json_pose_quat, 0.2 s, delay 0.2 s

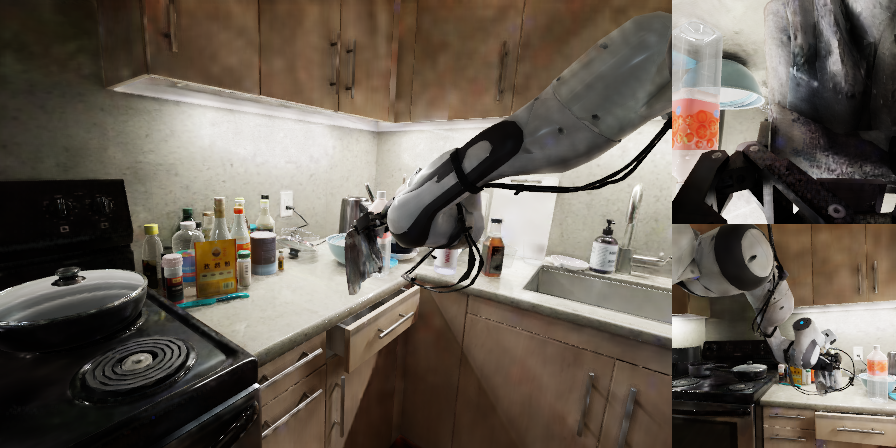R 850 -190 223, 83 -16 -53, 19 98 1, 79. Camera 262 419 396, 76 -63 -18, -63 -77 3
{"arm": {"position": [0.850, -0.190, 0.223], "rotation": [0.482, 0.086, 0.871, -0.042], "gripper": 0.079}}

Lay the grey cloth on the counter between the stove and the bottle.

{"arm": {"position": [0.898, -0.145, 0.225], "rotation": [0.506, 0.062, 0.860, -0.031], "gripper": 0.039}}
